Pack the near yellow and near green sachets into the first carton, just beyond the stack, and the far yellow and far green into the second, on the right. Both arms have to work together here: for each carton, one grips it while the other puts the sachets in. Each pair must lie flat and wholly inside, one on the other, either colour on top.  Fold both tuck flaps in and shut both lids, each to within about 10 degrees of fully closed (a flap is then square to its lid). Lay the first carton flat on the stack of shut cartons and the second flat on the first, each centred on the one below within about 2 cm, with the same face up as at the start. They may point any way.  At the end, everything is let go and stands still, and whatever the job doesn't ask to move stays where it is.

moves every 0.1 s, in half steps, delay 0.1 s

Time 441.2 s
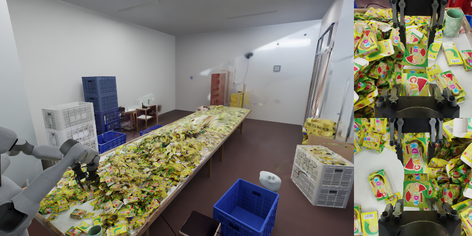C515 R339717542485598510552499585047e369599462 L324728556555577468447503415055e212628538

hold
R490508507502506499490
R480514514502512499490
R475514507500506500490
R480510505
R487504500
R486504493
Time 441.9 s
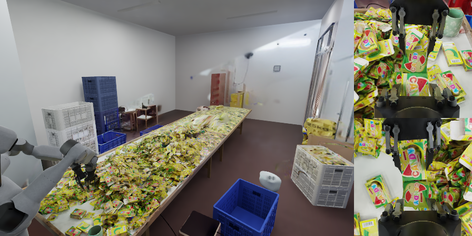C515 R336719545486598512556498583047e368600464 L324728556555577468447503415055e212628538

R486504498e483494506
R486504504498496501490e479496512
R487502515499488503490
R483504521498482505490
R480508523499482507490
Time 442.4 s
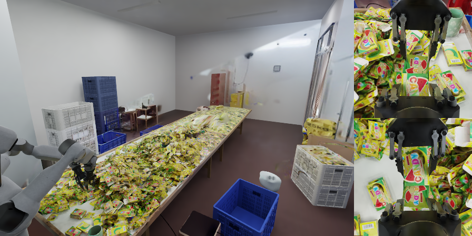C515 R333719546484598510551499586047e365601466 L324728556555577468447503415055e212628538

R482506522501482506490
R490504511500490504490e511522508
R495502504e512514503
R497502499
hold
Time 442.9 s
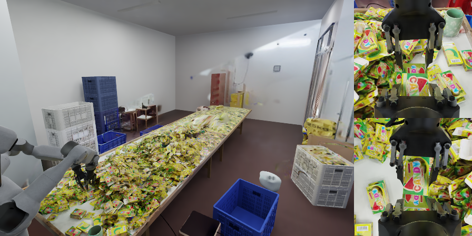C515 R330721550480598509543501590047e365605469 L324728556555577468447503415055e212628538

hold
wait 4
R499500498500500500516
R501500497500500500516
R524490484500500500513
R546480472
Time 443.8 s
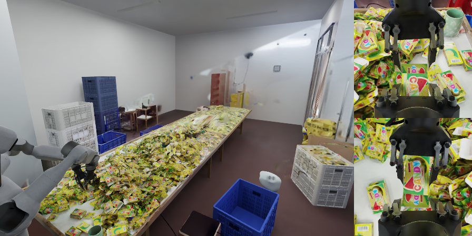C515 R331720549479598508543501590059e367605468 L324728556555577468447503415055e212629538

R544474477509498515493e581504442 L499502498492494484490
R528474485518496534493e610528428 L499506498483490468490
R507482492520496548485 L488516499479488466490
R494486501523494549489 L492516502480488467490
R491498504523494549484 L495510503481488465490
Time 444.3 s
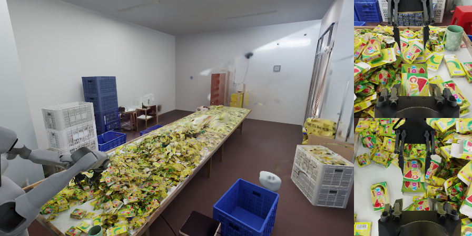C515 R339714546455587520540499592049e386610454 L325728554572560464453504412055e206637537

R494510507521496550489 L493514503481488465490
R499530503511498528493 L490516502480488467490
R506544499503500507500 L492516502480488467490
R498522501e505522502 L493514503489492481490
R498510501e504514500 L493512503496496497490
